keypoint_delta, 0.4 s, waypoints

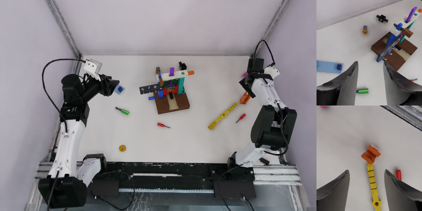R 461 840 568, 53 74 41, 52 10 -85, 52. L -198 671 507, 56 14 82, 83 -11 -55, 35. Camera 990, -1 87 49, 100 1 0

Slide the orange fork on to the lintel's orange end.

R526506482430498523466498569 L501500500496500502504499497
